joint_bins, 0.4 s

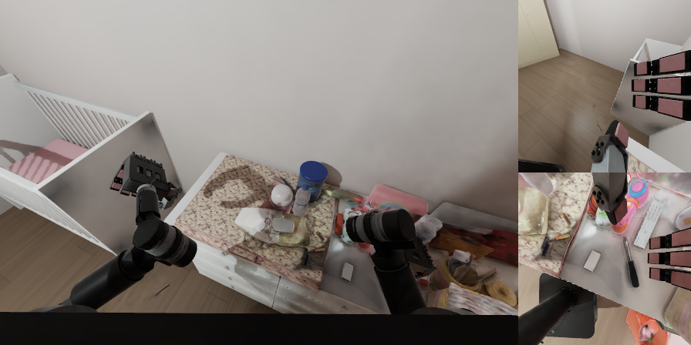R joints 119 -92 -107 -93 -61 122 75, 435 -446 117, 77 -31 -55, -63 -38 -67, 90, tips -31 90 161, 8 183 205, 3 208 181, 5 228 152. L joints 60 97 -34 -92 56 95 -20, 524 385 278, 40 -9 -91, -39 -92 -8, 61, tips -24 -98 158, -22 -160 172, -29 -182 148, -27 -201 120. Torso joints 26. Base. Camera 111 -2 862, 68 -1 -73, 0 -100 1

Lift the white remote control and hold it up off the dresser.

140 123 128 151 127 126 136 192 128 128 128 127 127 127 126 127 127 127 127 127 128 128 128 128 128 128 128 127 128 128 128 128 128 128 128 128 128 128 128 128 128 128 128 128
